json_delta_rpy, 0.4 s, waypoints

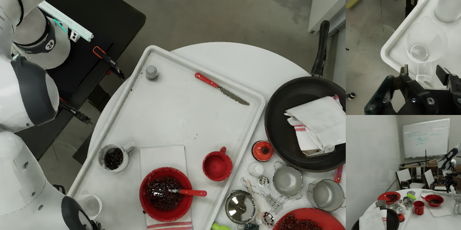R 438 -369 78, -35 37 -86, 73 68 -1, 56. Camera 561 -108 1120, -10 15 -98, 82 57 0

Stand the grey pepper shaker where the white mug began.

{"arm": {"position": {"x": -2.5, "y": 6.1, "z": 22.0}, "rotation": {"roll": -0.2, "pitch": -0.7, "yaw": 1.4}, "grip": 0.68}}
